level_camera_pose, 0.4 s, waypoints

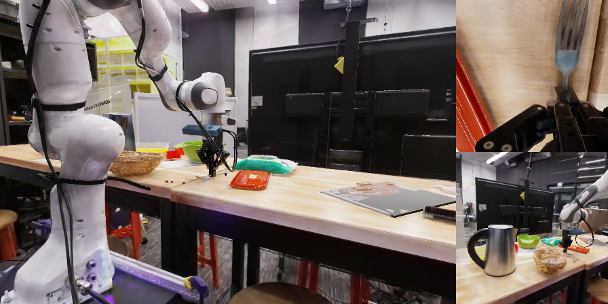R -53 223 975, 0 100 0, -87 0 49, 7. Camera 238, 0 15 99, 100 -1 0
R487556494500600500413500549007

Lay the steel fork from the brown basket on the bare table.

R486556494500600500413499549000
